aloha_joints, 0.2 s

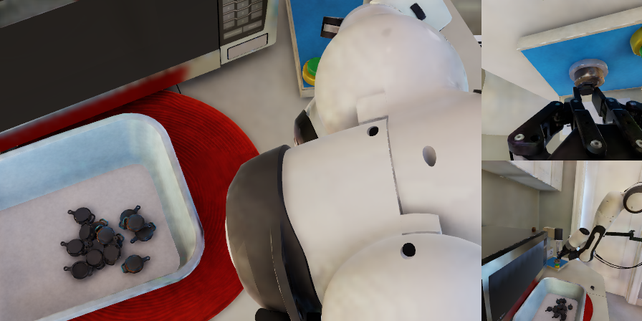R joints -7 67 -20 -89 -12 197 34, 747 -290 75, 58 -33 -74, 49 87 0, 22. Camera 162 90 954, 45 -14 -88, -31 -95 0
[-0.115, 1.177, -0.344, -1.553, -0.215, 3.431, 0.586, 0.25]

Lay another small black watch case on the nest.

[-0.138, 1.222, -0.323, -1.472, -0.232, 3.420, 0.574, 0.14]
